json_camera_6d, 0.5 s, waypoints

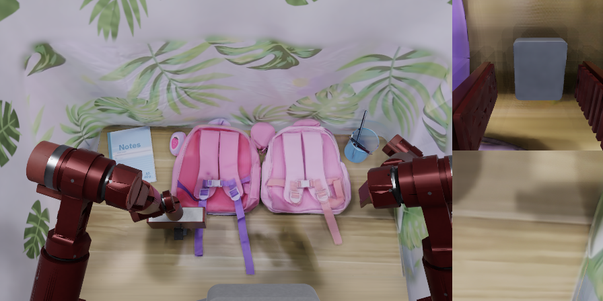R 465 159 1169, 3 40 92, 100 -4 -2, 92. L -138 241 1212, 1 40 92, -100 1 1, 44. Camera 1228, -1 -40 -92
{"right": {"position": [0.465, 0.159, 1.169], "rotation": [-0.030, -0.917, 0.397, 0.999, -0.040, -0.017], "gripper": 0.092}, "left": {"position": [-0.138, 0.241, 1.212], "rotation": [0.005, 0.917, -0.400, -1.000, 0.008, 0.008], "gripper": 0.044}}

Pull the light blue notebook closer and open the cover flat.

{"right": {"position": [0.465, 0.159, 1.169], "rotation": [-0.030, -0.917, 0.397, 0.999, -0.040, -0.017], "gripper": 0.092}, "left": {"position": [-0.168, 0.236, 1.192], "rotation": [0.005, 0.915, -0.403, -1.000, 0.009, 0.006], "gripper": 0.036}}
